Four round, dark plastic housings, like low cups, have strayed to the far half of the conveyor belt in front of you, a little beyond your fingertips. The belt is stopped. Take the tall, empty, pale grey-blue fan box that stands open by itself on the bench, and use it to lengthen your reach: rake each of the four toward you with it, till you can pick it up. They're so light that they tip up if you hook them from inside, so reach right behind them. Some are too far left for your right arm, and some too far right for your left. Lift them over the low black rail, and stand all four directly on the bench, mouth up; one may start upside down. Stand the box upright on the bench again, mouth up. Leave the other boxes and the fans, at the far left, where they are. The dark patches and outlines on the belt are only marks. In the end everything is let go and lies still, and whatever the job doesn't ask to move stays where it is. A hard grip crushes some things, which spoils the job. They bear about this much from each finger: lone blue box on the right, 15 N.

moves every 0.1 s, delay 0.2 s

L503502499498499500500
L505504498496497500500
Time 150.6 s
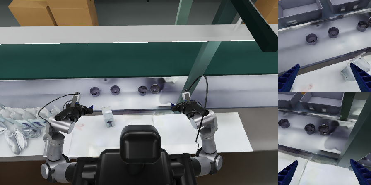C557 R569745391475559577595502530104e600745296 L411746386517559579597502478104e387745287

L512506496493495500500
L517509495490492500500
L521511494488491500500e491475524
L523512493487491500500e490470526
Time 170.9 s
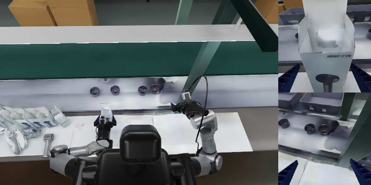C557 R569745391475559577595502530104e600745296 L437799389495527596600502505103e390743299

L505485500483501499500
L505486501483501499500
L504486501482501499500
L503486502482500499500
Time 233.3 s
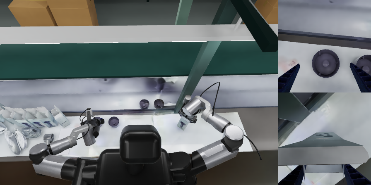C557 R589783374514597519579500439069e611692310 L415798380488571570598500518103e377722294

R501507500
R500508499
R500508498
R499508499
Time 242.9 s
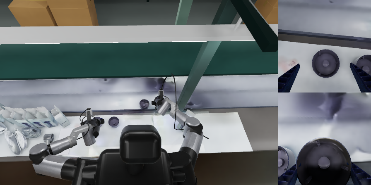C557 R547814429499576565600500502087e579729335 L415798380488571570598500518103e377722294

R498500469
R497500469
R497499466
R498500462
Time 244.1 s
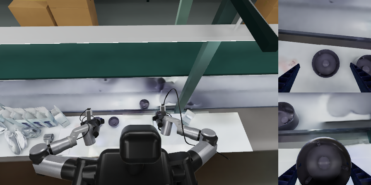C557 R548816395499576565600500502087e598732318 L415798380488571570598500518103e377722294

R497510490
R497509492
R498508494
R499507496
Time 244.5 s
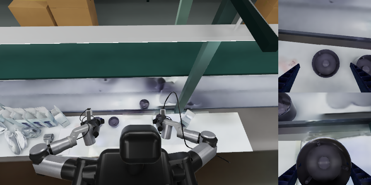C557 R548820391499576565600500502087e598735315 L415798380488571570598500518103e377722294

R499507497
R499507497
R499507497
R499506498
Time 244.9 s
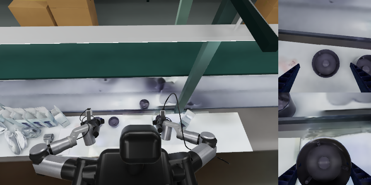C557 R548822389499576565600500502087e598736315 L415798380488571570598500518103e377722294

R498504498499499500517
R499503499499499500517
R499501500500500500511
hold
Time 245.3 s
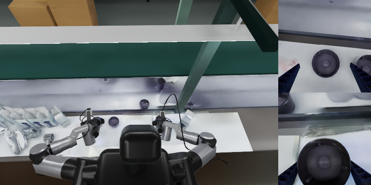C557 R548824389498577564600500502097e597737314 L415798380488571570598500518103e377722294

hold
R499501499
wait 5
R500494499
R500487499
R501471500
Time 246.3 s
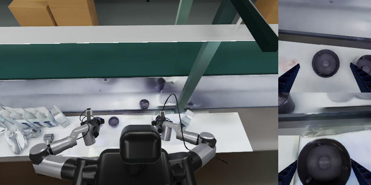C557 R548824389498577564600500502103e598736315 L415798380488571570598500518103e377722294

R500459502
R489464513502497500500
R479476522502495500500
R480484521502496500500
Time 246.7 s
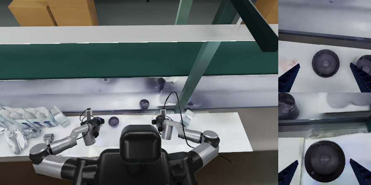C557 R547814388498577564600500503103e600731316 L415798380488571570598500518103e377722294

R481491523502496499500
R478497526501496499500
R476499525501496500500e480510513
R478499525502496500500e481509512
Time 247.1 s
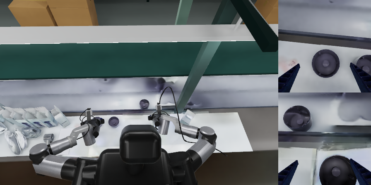C557 R538809396494576565600500509103e595731322 L415798380488571570598500518103e377722294

R477499527502496500500
R478498526502495500500
R482499522501496500500
R488500518501497499500
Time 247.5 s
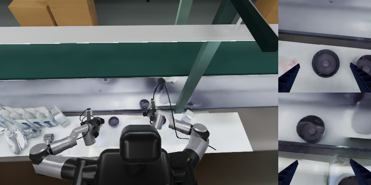C557 R527809406489575566599500516103e586734327 L415798380488571570598500518103e377722294

R489499514
R491499511500499500500
R492499509500498500500
R495499509
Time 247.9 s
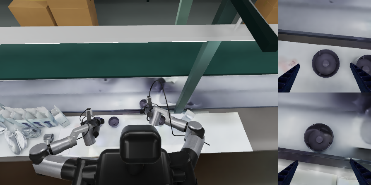C557 R521809412487574566598500520103e581734331 L415798380488571570598500518103e377722294

R498500505
R498499504
R497499504501499500500
R495499505
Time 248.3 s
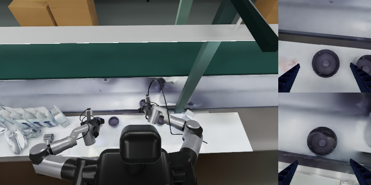C557 R519809414486574566598500521103e578734333 L415798380488571570598500518103e377722294

R497499505
R497499505500499500500
R498499504
R499499503
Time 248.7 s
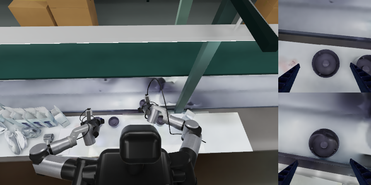C557 R517809416485574566597500523103e577734333 L415798380488571570598500518103e377722294

hold
hold
hold
hold
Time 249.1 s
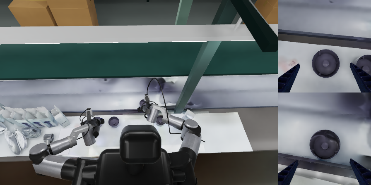C557 R517809417484574566597500523103e575734334 L415798380488571570598500518103e377722294

R500506505
R499512508
R499521513498500499500
R498526517
R499527520498500498500
R500528518497500498500
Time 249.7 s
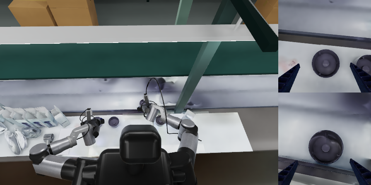C557 R515815420484574565597500524103e570736335 L415798380488571570598500518103e377722294

R501521517
R502516514
R502511510
R502508508
